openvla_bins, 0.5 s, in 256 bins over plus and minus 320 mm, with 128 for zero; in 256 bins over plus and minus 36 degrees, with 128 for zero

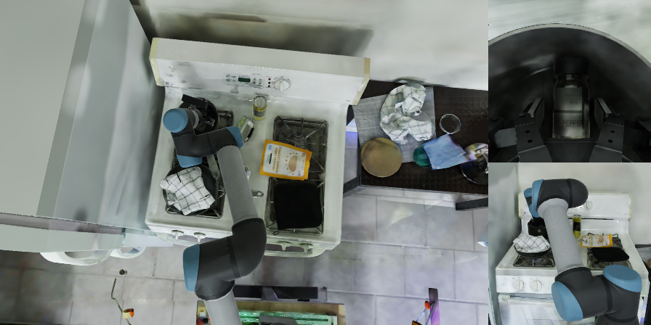R -163 -174 1434, 20 -14 97, 94 32 -15, 53. Camera 1597, 0 -21 -98

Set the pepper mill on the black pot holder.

128 128 128 127 128 128 44
